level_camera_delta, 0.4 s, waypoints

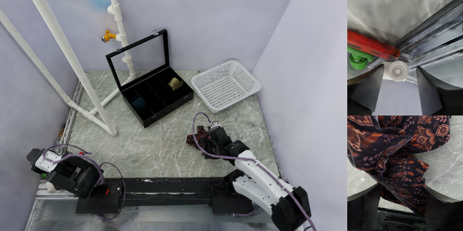R 204 904 322, -11 88 47, 97 1 22, 66. L -520 936 182, -13 99 -6, 68 4 -73, 56. Camera 969, 1 86 50, 100 -2 0

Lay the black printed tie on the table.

R499501501500500500461 L497502499500501501501
